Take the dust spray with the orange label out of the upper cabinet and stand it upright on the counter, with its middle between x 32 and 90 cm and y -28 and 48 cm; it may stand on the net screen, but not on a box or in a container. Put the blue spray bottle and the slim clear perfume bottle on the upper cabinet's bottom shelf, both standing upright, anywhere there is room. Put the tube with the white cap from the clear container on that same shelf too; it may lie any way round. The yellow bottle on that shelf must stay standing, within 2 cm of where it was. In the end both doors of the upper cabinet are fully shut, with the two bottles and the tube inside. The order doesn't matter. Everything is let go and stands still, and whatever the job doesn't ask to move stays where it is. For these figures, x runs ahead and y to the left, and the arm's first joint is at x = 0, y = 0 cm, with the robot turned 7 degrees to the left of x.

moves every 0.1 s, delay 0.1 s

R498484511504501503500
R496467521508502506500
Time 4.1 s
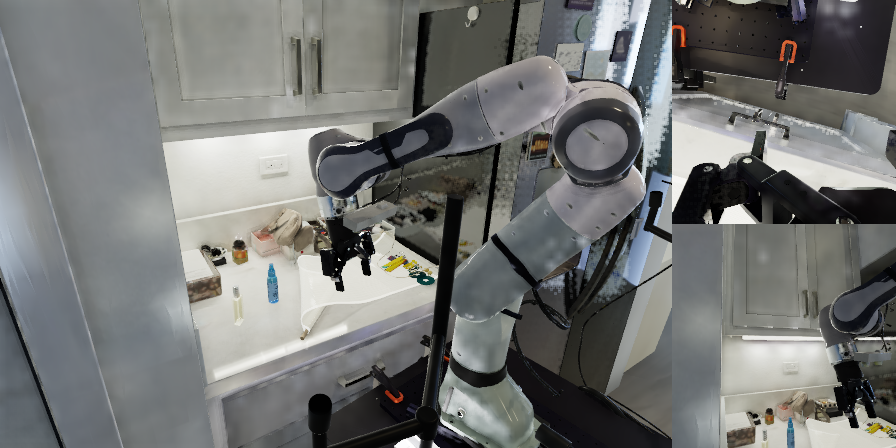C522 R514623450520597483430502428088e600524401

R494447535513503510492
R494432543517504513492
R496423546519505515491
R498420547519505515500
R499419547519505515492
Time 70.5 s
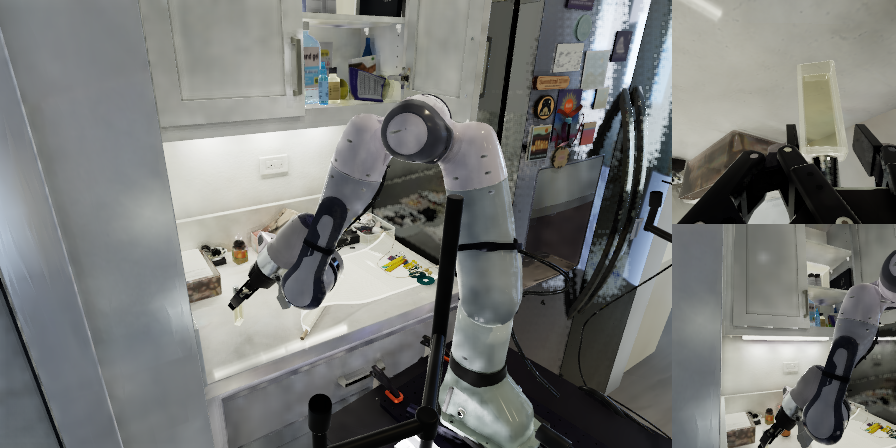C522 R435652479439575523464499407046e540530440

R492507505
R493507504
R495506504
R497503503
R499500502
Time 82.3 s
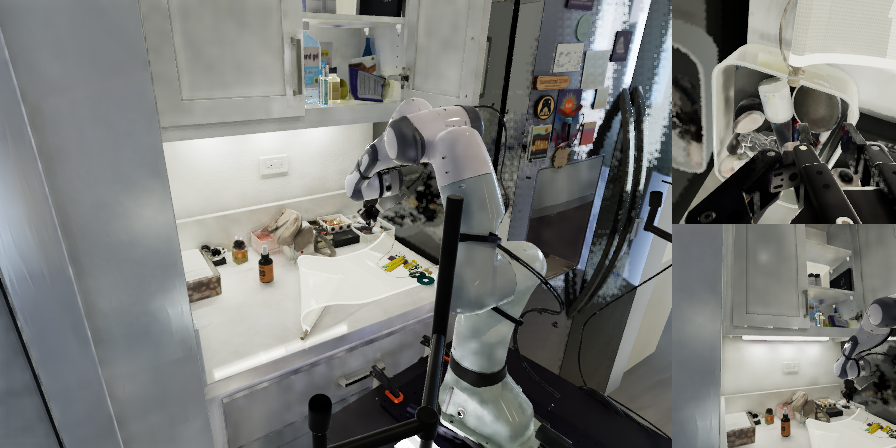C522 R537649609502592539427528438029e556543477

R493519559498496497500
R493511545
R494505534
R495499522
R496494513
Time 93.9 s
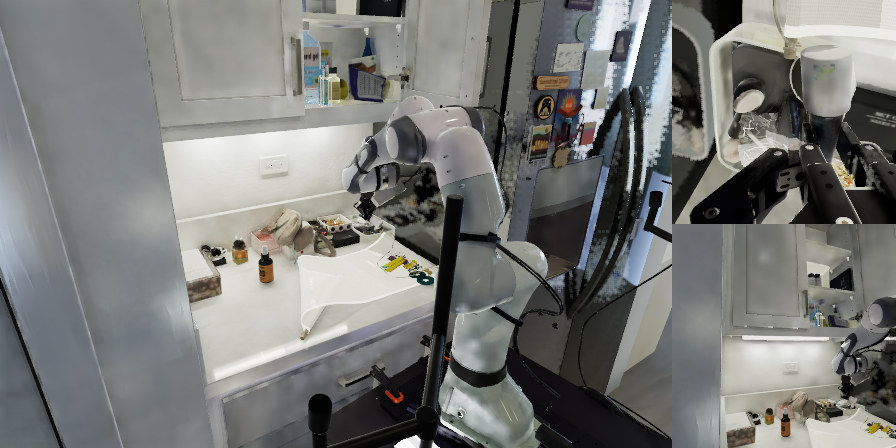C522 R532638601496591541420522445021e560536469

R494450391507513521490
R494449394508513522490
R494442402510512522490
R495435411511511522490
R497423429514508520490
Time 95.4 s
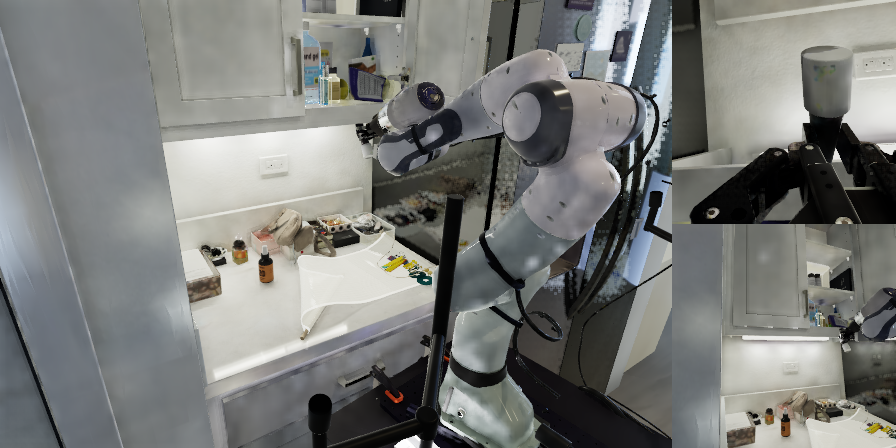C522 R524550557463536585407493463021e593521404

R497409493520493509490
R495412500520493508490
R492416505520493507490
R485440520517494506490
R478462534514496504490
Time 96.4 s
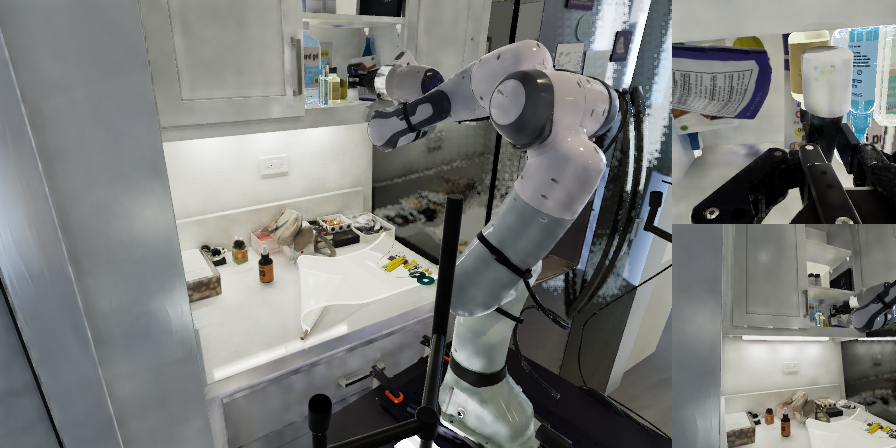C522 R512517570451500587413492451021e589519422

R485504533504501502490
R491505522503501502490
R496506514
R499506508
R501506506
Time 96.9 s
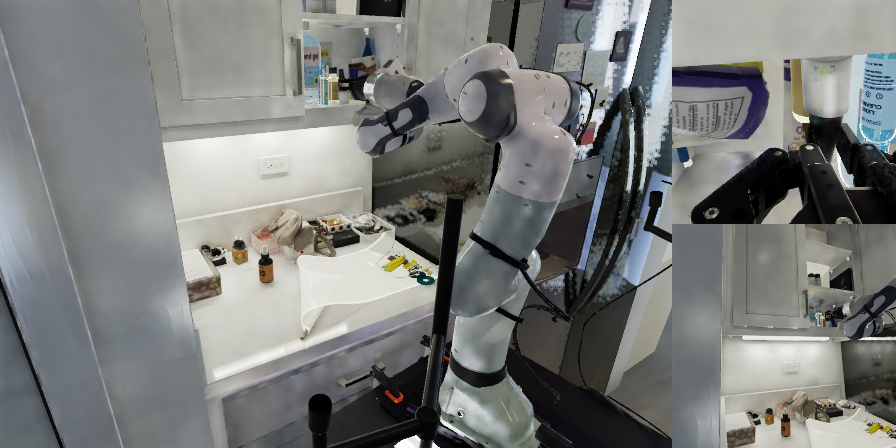C522 R508518578450496587414493450021e582518432

R502506505
R502506504
R502506504
R502506504
R502506503
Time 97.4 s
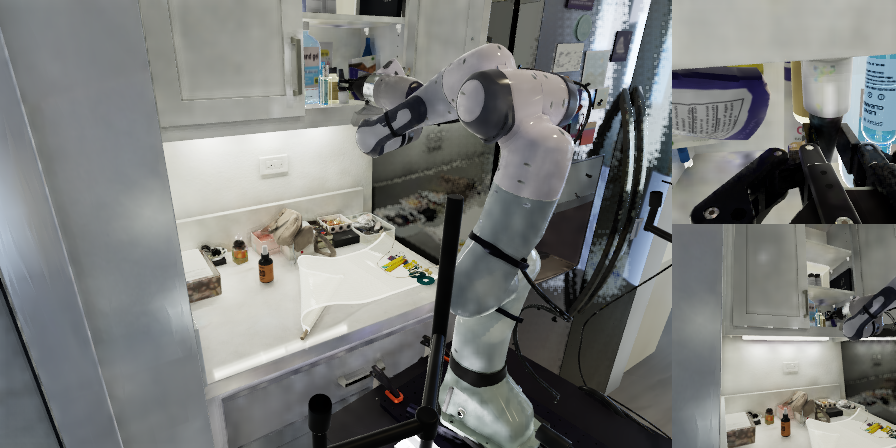C522 R508518578451495587413492451021e582519432

R502506503
R501506502
R501506502
R501506502
R501506502
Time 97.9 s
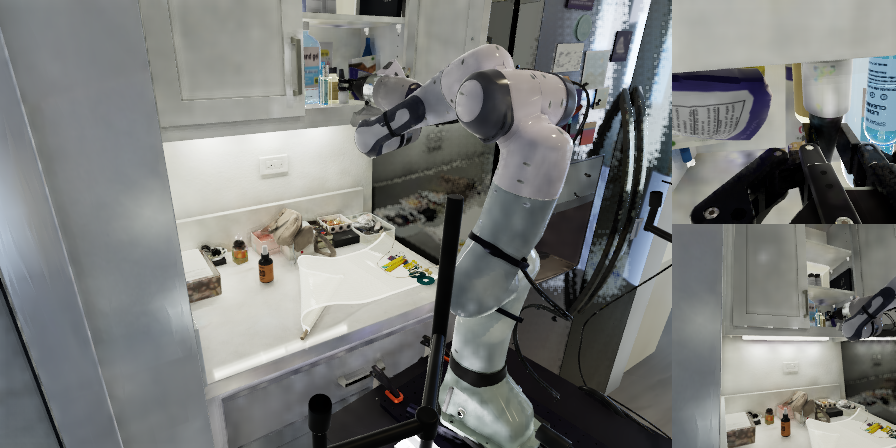C522 R508518579451494587413492451021e581519433

R501506502
R501506502499500498515
R501506502499500498515
R501506501499500498515
R501503500500500498507
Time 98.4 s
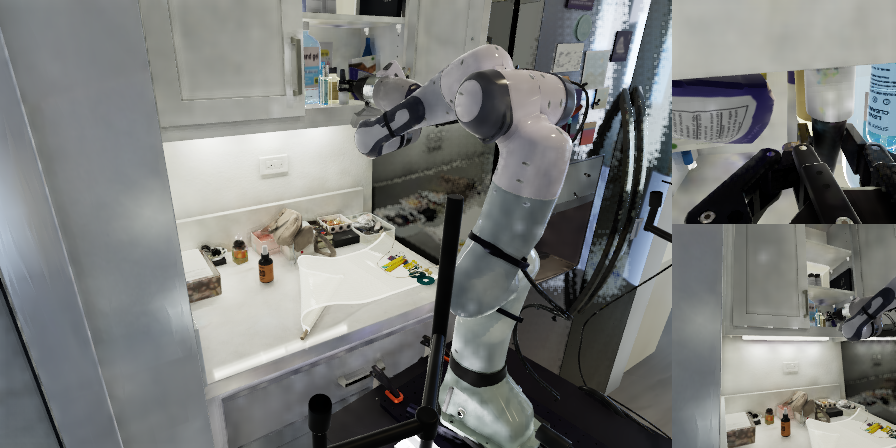C522 R508521580452496587413492451036e581519433

R500496496
R501492494
R501492494
R501492494
R501494495
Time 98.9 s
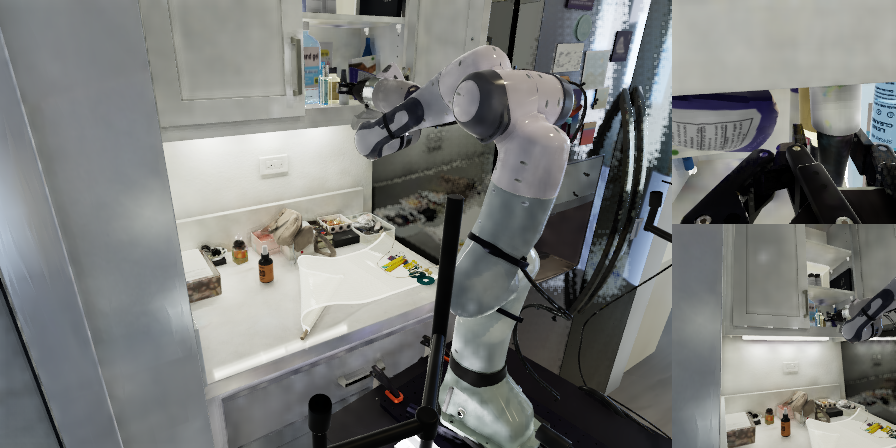C522 R508521580451496587413493451036e581519434

R500497497
hold
R505500490
R511499480
R521496464
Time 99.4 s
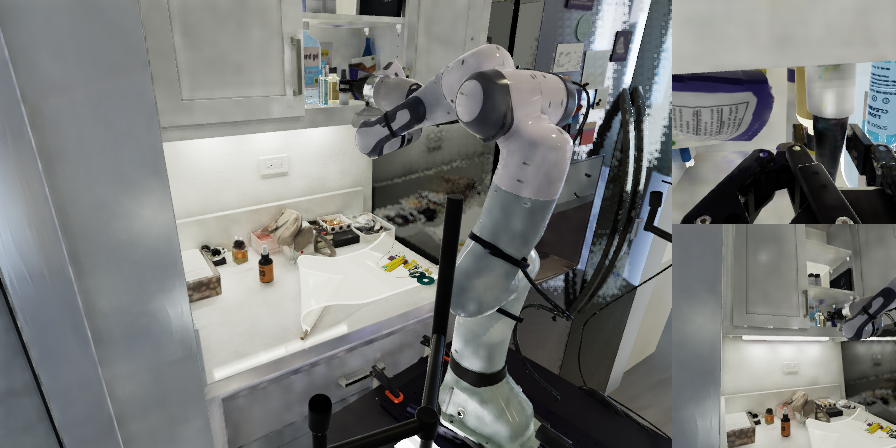C522 R509519578451495587413494451036e583519430

R530496452
R536496441
R540497435496501499500
R540492430492501496500
R540487427489501494500
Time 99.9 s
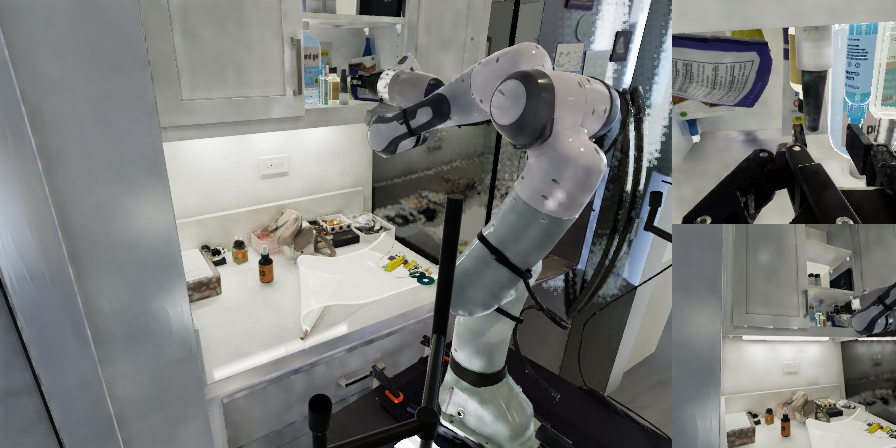C522 R518515560451497587413494450036e595522413

R539477424485500490490
R539470423482500488490
R539466423481499487487
R538462424481498487494
R539462430482497488491
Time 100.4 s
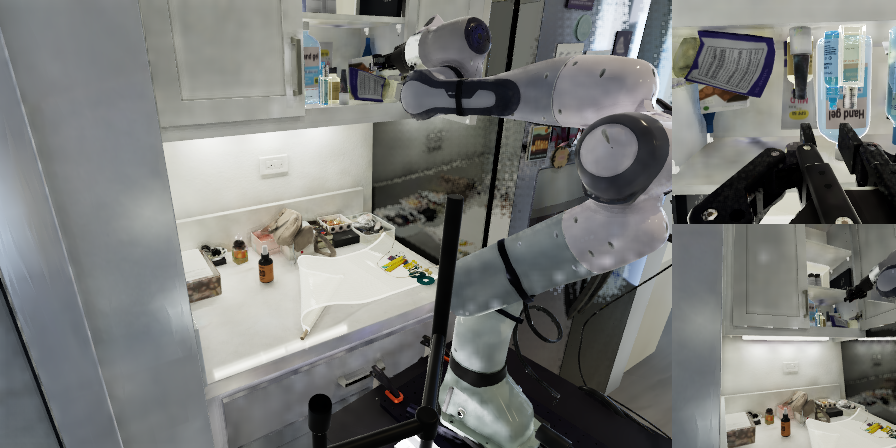C522 R533504533453524585412498452020e613535389

R538462435483497490495
R539465441485496492492
R540466445486495493495
R543469448488495494493
R545470450490495495500
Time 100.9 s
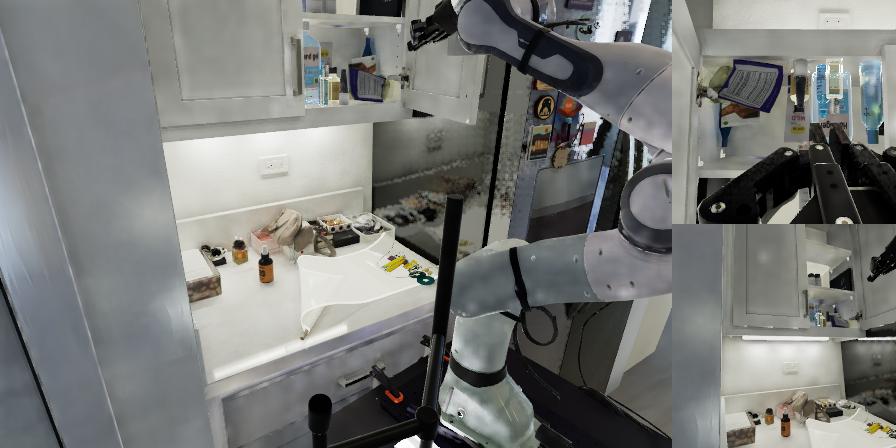C522 R552493507457546577413501451009e622546380

R543472455492495497494
R539474459493495498500
R532477468494495499495
R526480475494495500500
R517483484495496500500
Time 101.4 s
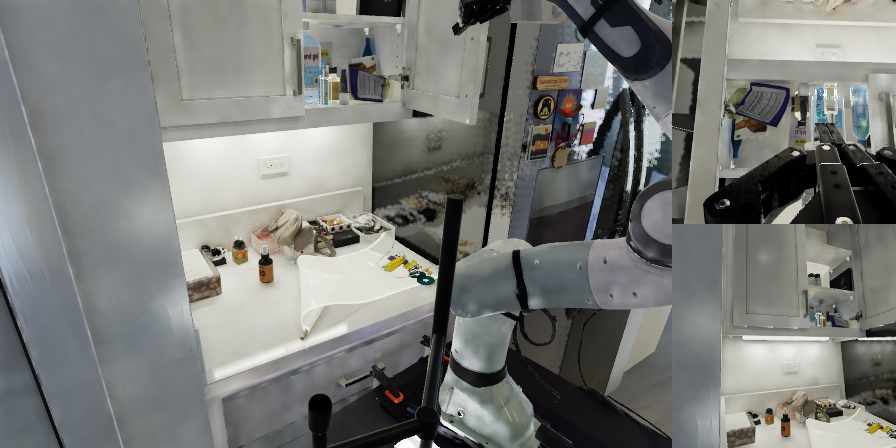C522 R570487489458555572414502448002e625549378

R511484490496496500500
R502487498497497501498
R496488504498497502498
R492490508499497502498
R490491510499498502498
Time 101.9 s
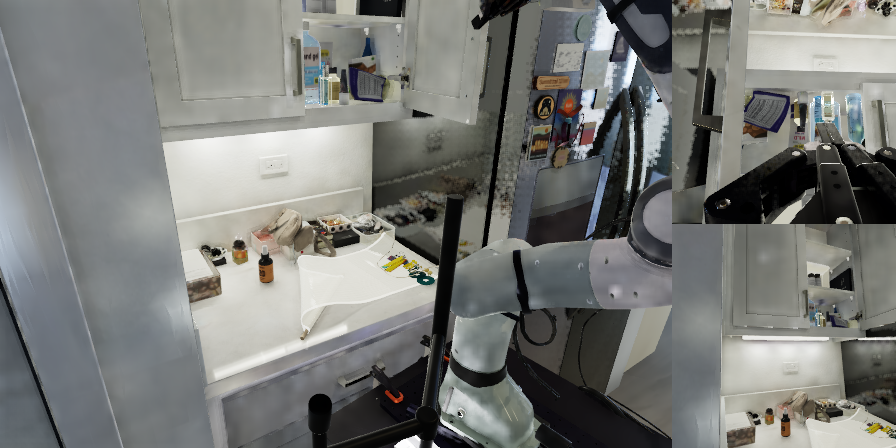C522 R576485484457557570415501447002e625549379

R490491510499498502498
R490491509
R492491509
R494492508
R497494505
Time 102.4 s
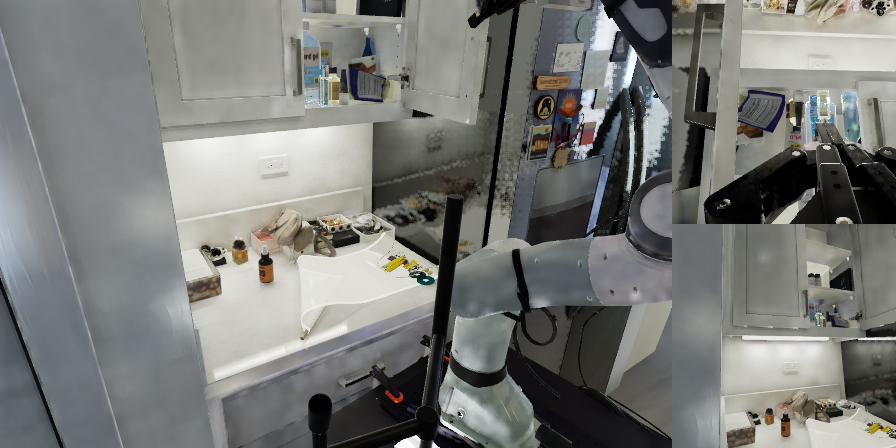C522 R573484486455558568416499446002e625547380

R499496502
R501498500
hold
hold
hold
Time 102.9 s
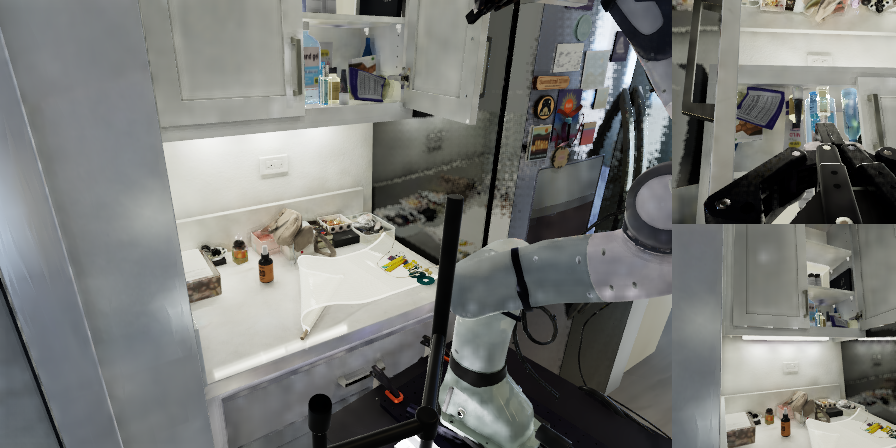C522 R573482487455557568416499445002e624546381

R500502499
R500502499
R500503498
R500503498
R500503499
R500503499
R500502500
hold
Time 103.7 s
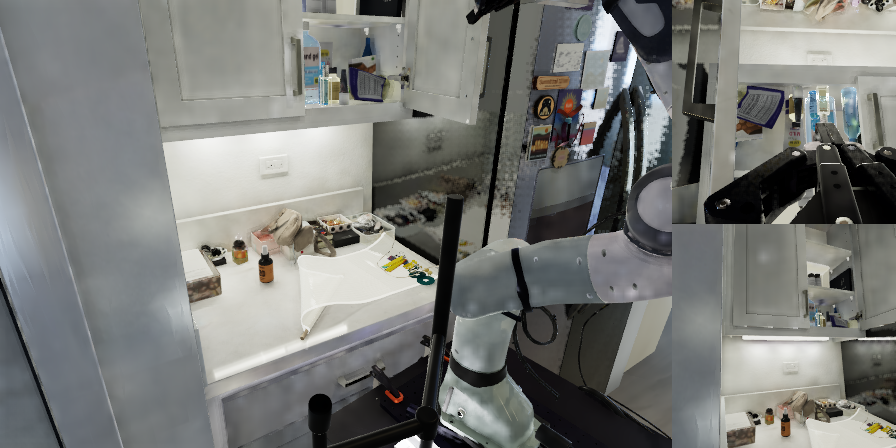C522 R573483486455557569416499445002e625546381

hold
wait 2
R511499506
R523499513
R540498523
R553496530
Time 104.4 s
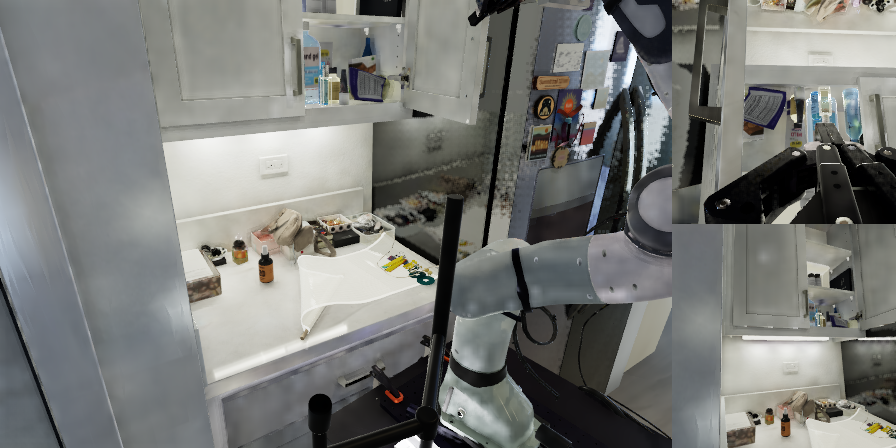C522 R577484489454557568416499445002e626547382

R560494534
R561492536
R544492540
R527493542498500497498
R504493541497501496498
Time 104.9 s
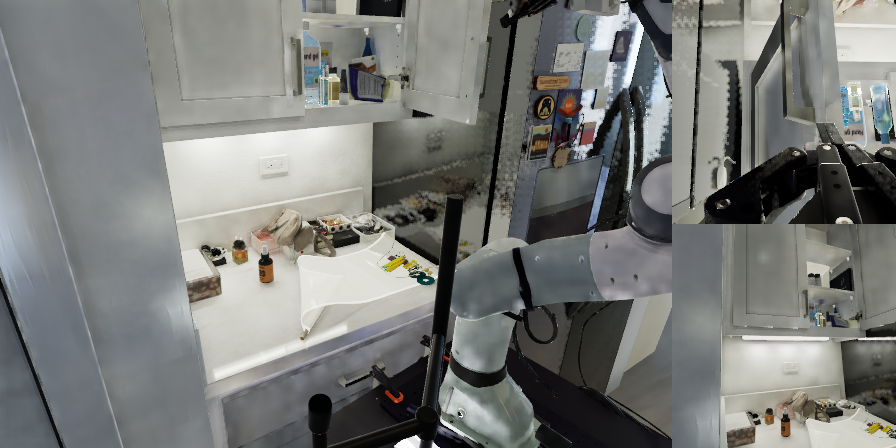C522 R597484501452554569417497444002e629546387

R489493540498502496498
R468492526499499496498
R454492512499495496498
R442493501499492497498
R434493494500490499498
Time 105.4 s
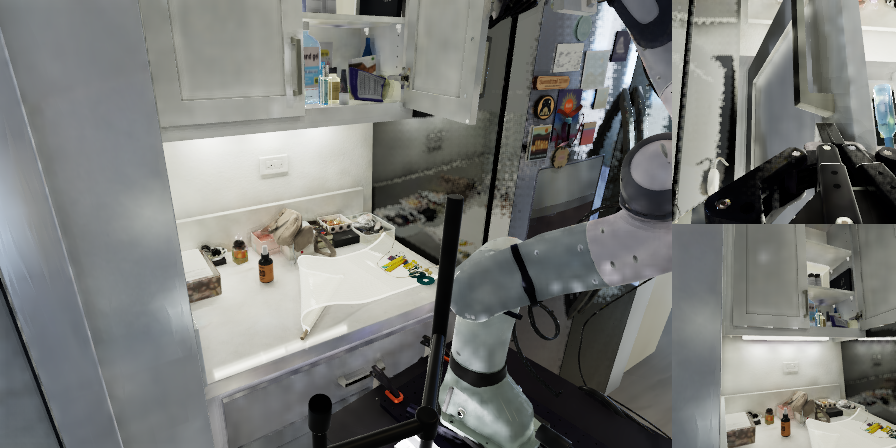C522 R587483509451557565420500440001e628541394

R429494494500489500498
R427496497499490501498
R428497501498492501498
R428497504498494501498
R427497508498497501498
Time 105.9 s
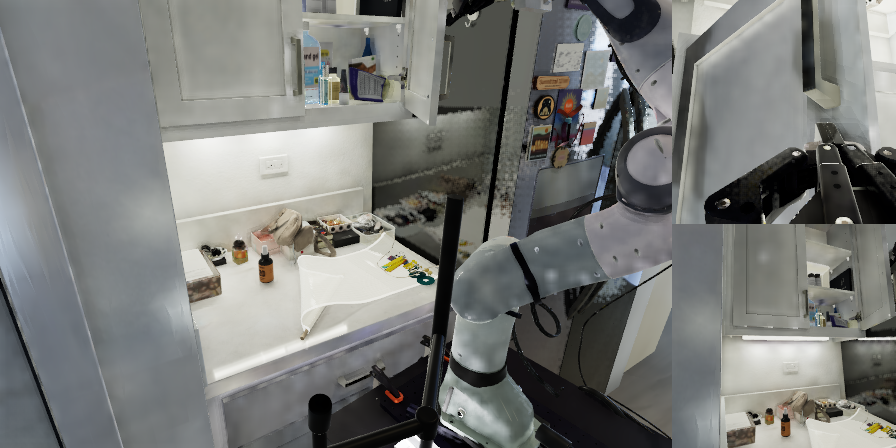C522 R561482508442557558429501429001e626538398

R427497510
R428497514498502500498
R429497518498504500498
R430497523498507501498
R432497526498509501498
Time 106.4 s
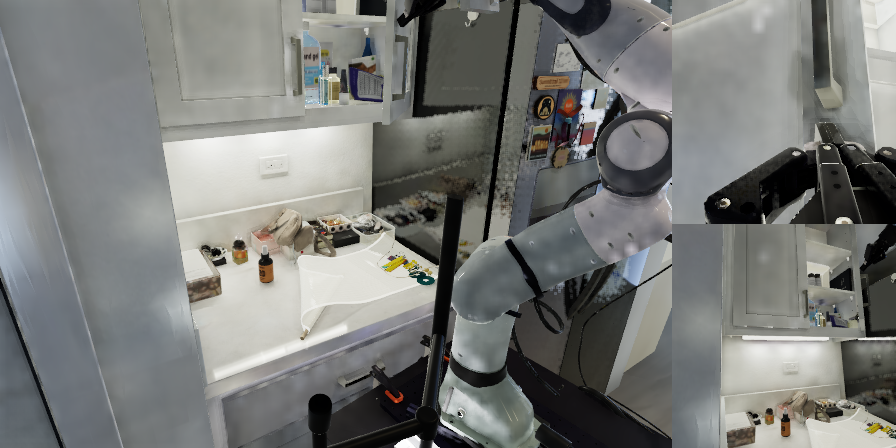C522 R535482512442557558430501429001e618531403

R435497532498511500498
R438496536499512499498
R443494543499513499498
R445493547500514499498
R448492549500514499498
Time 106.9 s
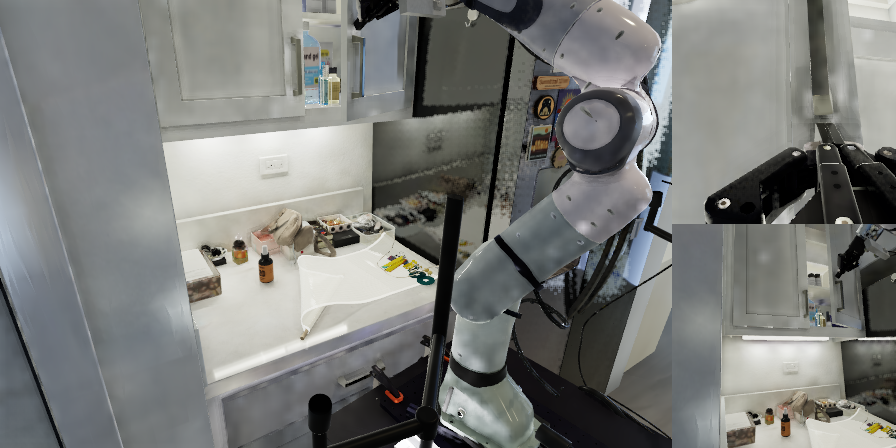C522 R512484523447557563423499436001e604524410

R451492550500514499498
R457491548500514499498
R462490547500513499498
R470490540500511500498
R476490535500509500498
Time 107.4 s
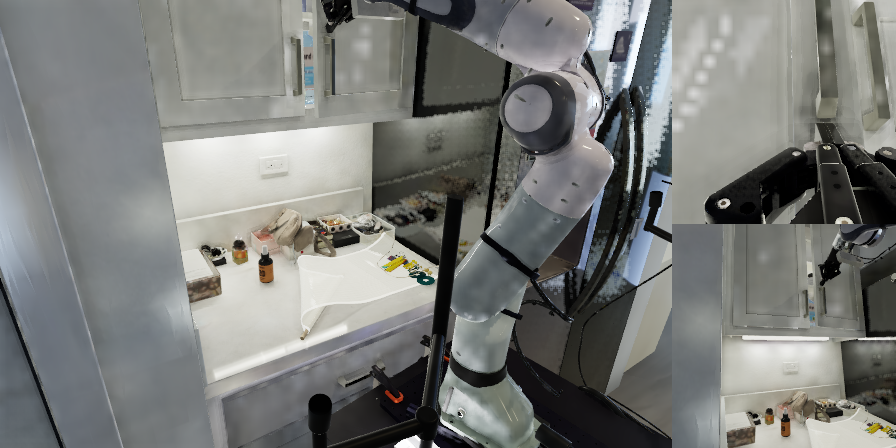C522 R496484538455558568416499446001e589519420

R482490528500507500498
R485491524500505500498
R488492520500504500498
R489494518500504500498
R492495513500503500498
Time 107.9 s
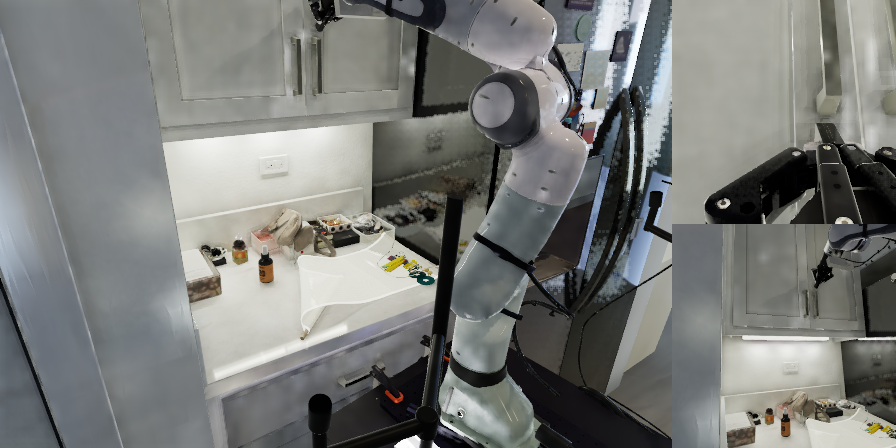C522 R491483546458557570414500449001e581518426

R494496509
R496496505
R497496504
R497497504
R497498504
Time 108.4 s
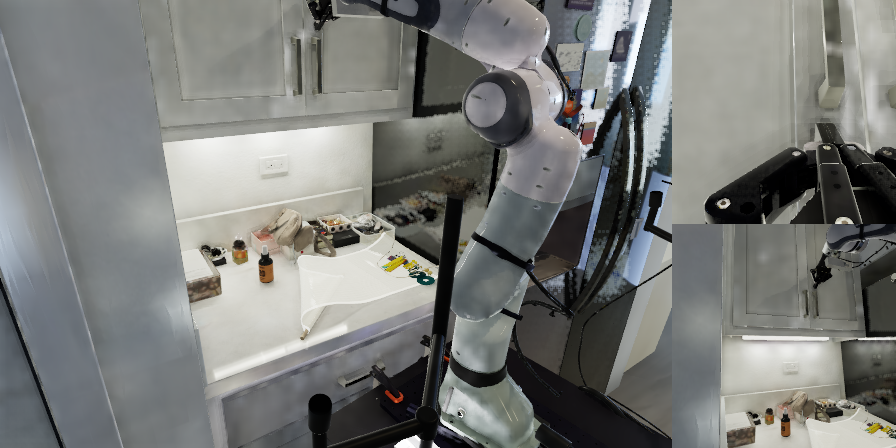C522 R490482548458557571414499449001e579518428

R497499504
R497499504
R497499504
R503503495500502500514
R509508485501502500509
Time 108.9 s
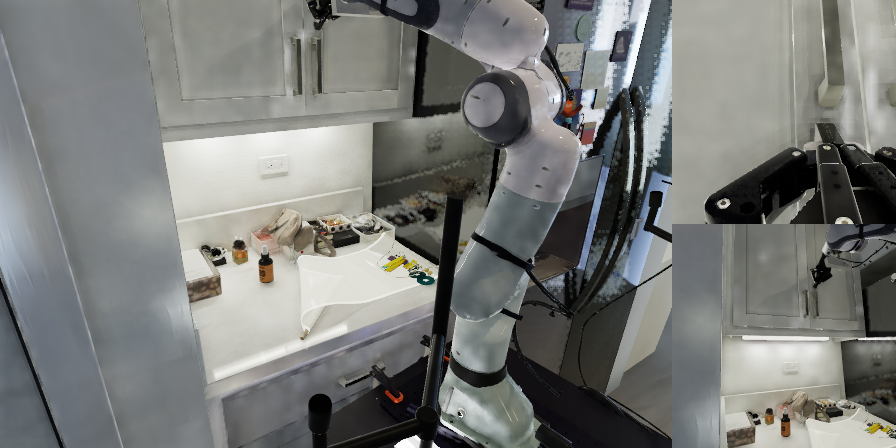C522 R490482547458557571414499450005e581518427

R521516468503501501524
R532524452504501501516
R540530440504500502530
R544534434504500502521
R540534438503500502522
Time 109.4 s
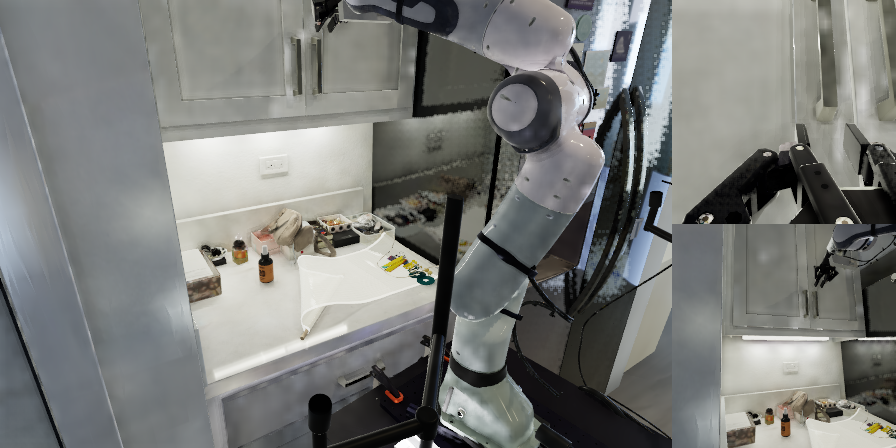C522 R497485537457553573413499450042e590520417

R536535445503500501513
R528531457503501501515
R522527467503501500509
R515521479
R509515487
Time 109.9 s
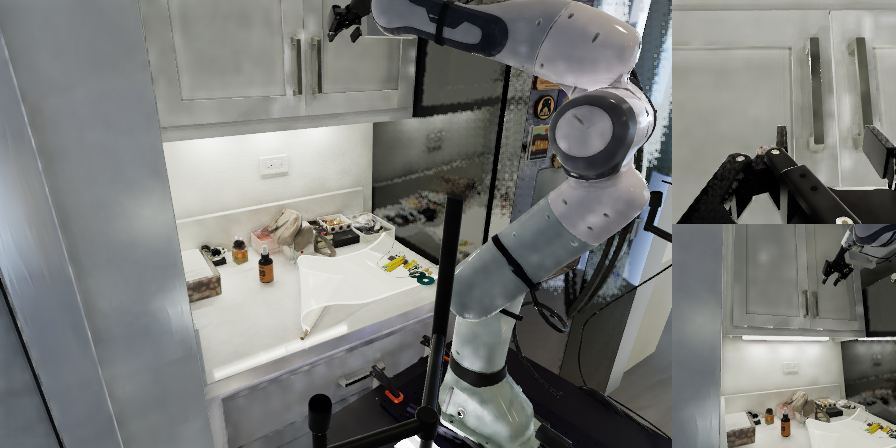C522 R506492522456551574414499450060e604524403

R506511493
R504508496
R503506497
R503505497
R503504496
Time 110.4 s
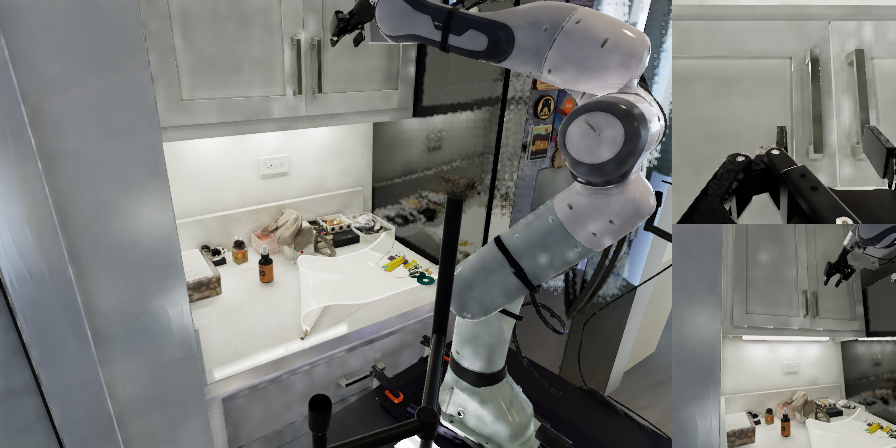C522 R507494521457550575413500450060e606526400

R503503497
R502502498
hold
hold
hold
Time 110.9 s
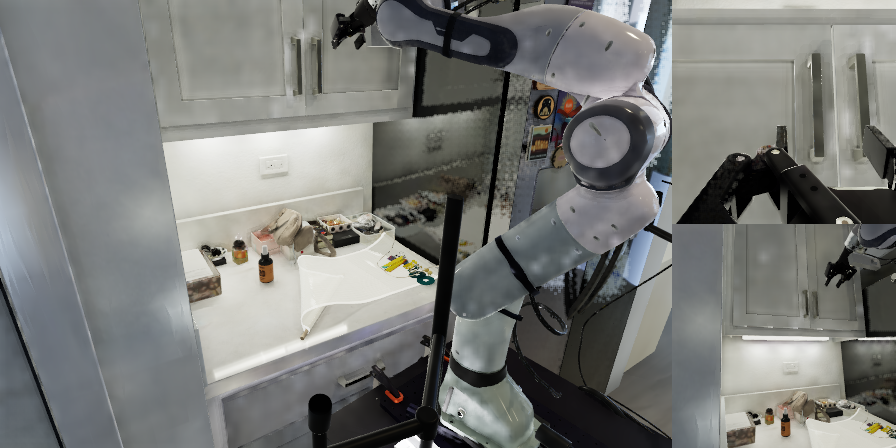C522 R508495520457550575413500451060e606527399

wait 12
R500498500
R500498500
hold
hold
hold
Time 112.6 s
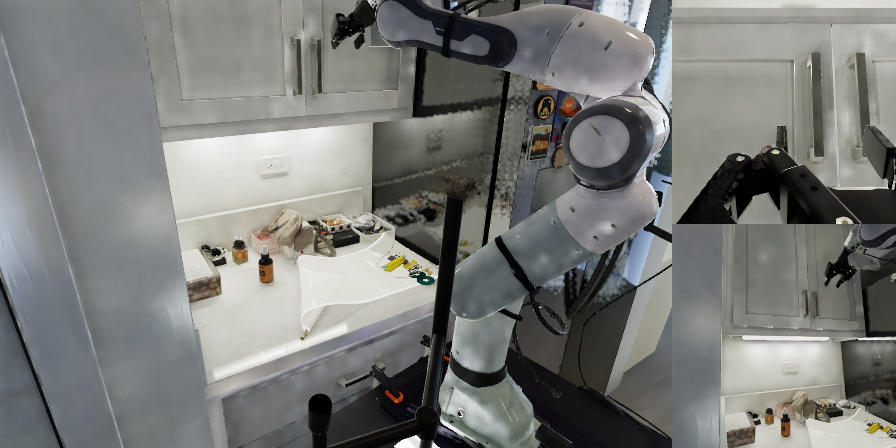C522 R508494521457550575413500451060e606526399

hold
hold
hold
hold
hold
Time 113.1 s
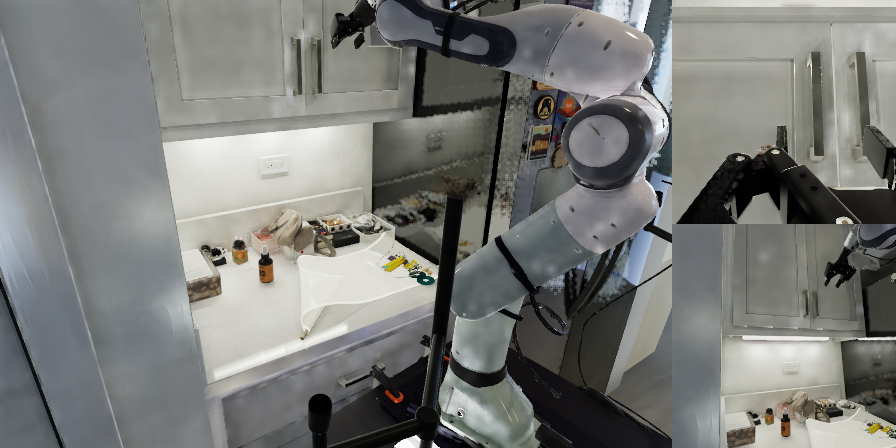C522 R508494521457550575413500451060e606526399

hold
hold
hold
hold
hold
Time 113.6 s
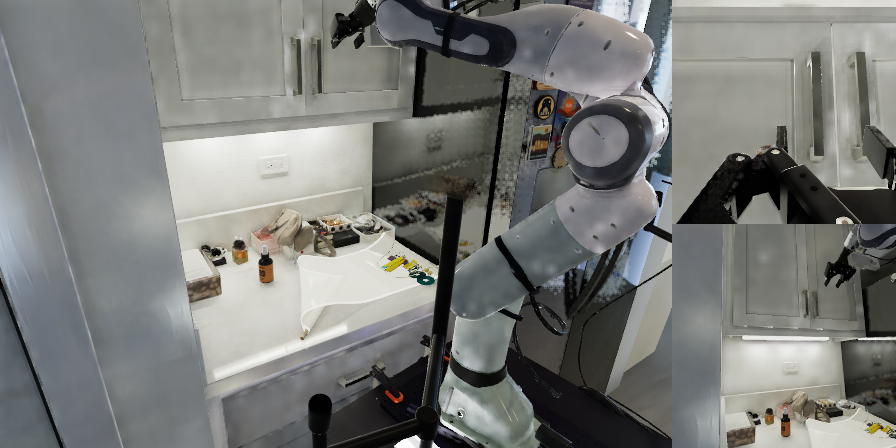C522 R508494521457550575413500451060e606526399

done
